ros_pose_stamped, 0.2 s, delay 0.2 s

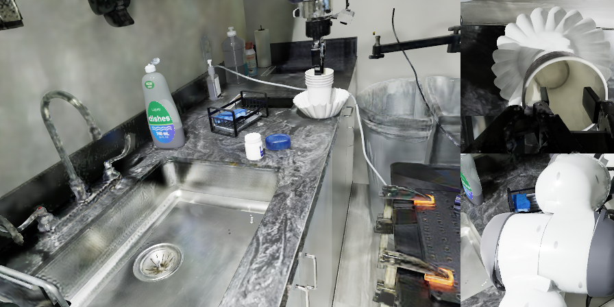R 412 -500 142, -1 2 -100, -1 100 2, 42. Camera 265 538 428, 39 -79 -47, -92 -37 -15
pose: {position: {x: 0.4124, y: -0.5000, z: 0.1419}, orientation: {x: 0.003, y: -1.000, z: -0.012, w: 0.006}}
gripper: {position: 0.0419}

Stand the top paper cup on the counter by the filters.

pose: {position: {x: 0.4119, y: -0.5004, z: 0.1274}, orientation: {x: 0.003, y: -1.000, z: -0.002, w: 0.001}}
gripper: {position: 0.0544}
